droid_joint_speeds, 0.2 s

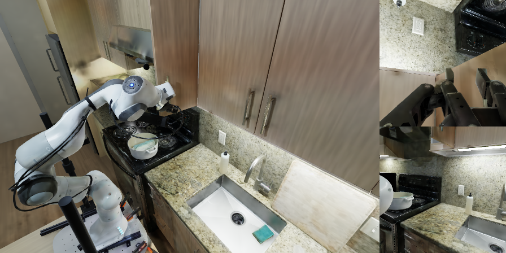R joints 8 -50 -18 -121 13 115 -36, 409 -57 662, 67 33 -67, -43 90 1, 34. Camera -61 -755 1108, 54 64 -54, 77 -64 0

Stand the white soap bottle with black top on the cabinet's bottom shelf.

[-0.35, -0.04, 0.15, -0.34, -0.17, 0.35, 0.32, 0.59]
